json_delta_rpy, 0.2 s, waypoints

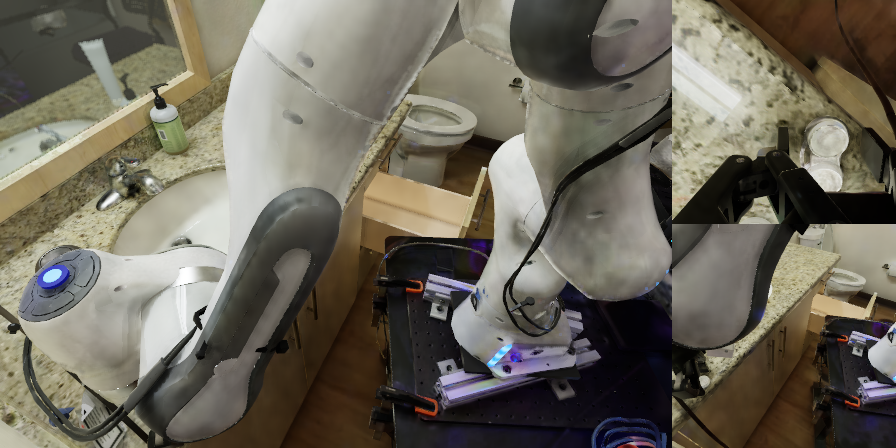R -194 515 10, 0 0 -100, -95 -30 0, 56. Camera -356 276 608, 68 4 -73, 6 -100 0

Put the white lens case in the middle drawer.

{"arm": {"position": {"x": -0.1, "y": 0.0, "z": 0.0}, "rotation": {"roll": 0.0, "pitch": 0.0, "yaw": -0.1}, "grip": 0.64}}
